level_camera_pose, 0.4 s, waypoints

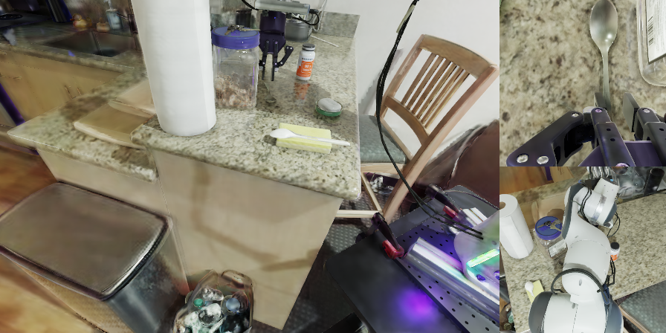R 68 274 725, -3 90 -43, -100 -4 0, 22. Camera 313, 3 66 75, 100 -5 0
R517568431497590457400496500022

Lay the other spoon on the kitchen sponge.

R518574426492590458401489497022
